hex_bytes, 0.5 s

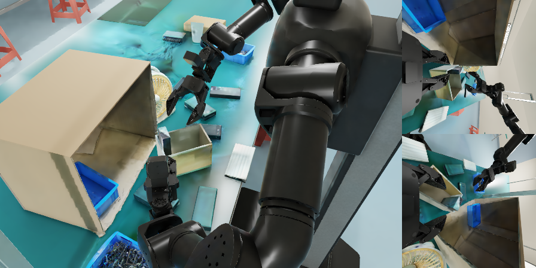R -81 705 810, -47 58 -67, -81 1 58, 82. L -118 699 623, -12 24 96, 99 0 12, 30. Camera 872, 0 69 73, 100 0 0

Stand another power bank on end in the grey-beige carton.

60A84172FA7C51E5BF1B9800800800800800800AE1
